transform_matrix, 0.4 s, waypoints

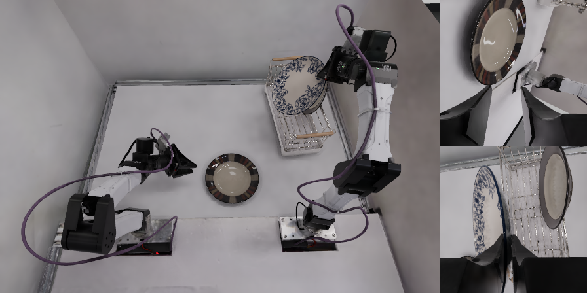R 434 -327 391, 81 16 -57, 1 -97 -25, 8. L 214 132 133, 33 -80 -50, 18 -47 86, 36. Camera -164 30 976, 48 -1 -87, -2 -100 0
right matrix: 0.592 0.013 0.806 0.434 -0.191 -0.969 0.156 -0.327 0.783 -0.247 -0.571 0.391; gripper: 0.008
left matrix: 0.925 0.181 0.335 0.214 0.380 -0.470 -0.796 0.132 0.014 0.864 -0.504 0.133; gripper: 0.036

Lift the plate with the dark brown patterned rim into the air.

right matrix: 0.575 0.012 0.818 0.470 0.103 -0.993 -0.058 -0.379 0.811 0.117 -0.573 0.406; gripper: 0.000
left matrix: 0.982 0.115 0.148 0.183 0.185 -0.481 -0.857 0.128 -0.027 0.869 -0.494 0.069
